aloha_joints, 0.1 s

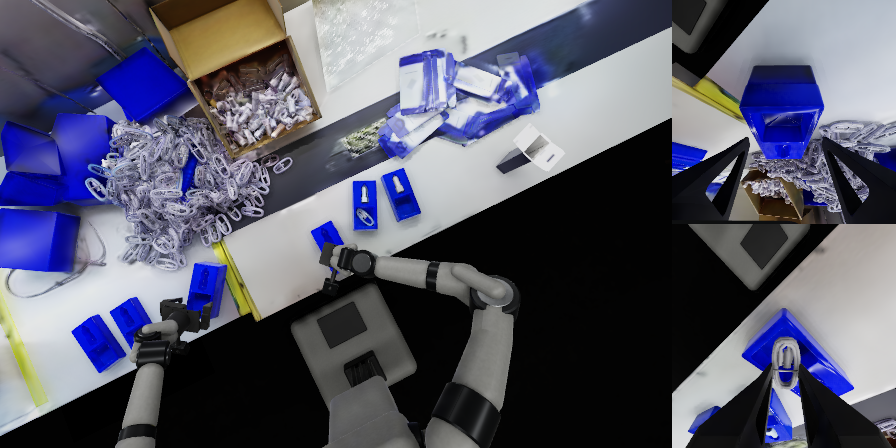R joints -50 48 -77 -105 -33 5 -64, 380 -119 54, 0 0 -100, 66 75 0, 29. L joints -60 56 -82 -77 -119 -26 19, 443 324 91, 32 -21 -93, 56 83 1, 89. Camera 380 -109 1079, 10 -5 -99, -44 -90 0
[-1.050, 0.984, -1.429, -1.343, -2.084, -0.448, 0.331, 0.98, -0.881, 0.845, -1.336, -1.827, -0.574, 0.085, -1.113, 0.32]

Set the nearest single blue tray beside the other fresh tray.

[-1.064, 0.951, -1.472, -1.302, -2.066, -0.425, 0.338, 1.00, -0.868, 0.836, -1.336, -1.810, -0.582, 0.084, -1.102, 0.27]
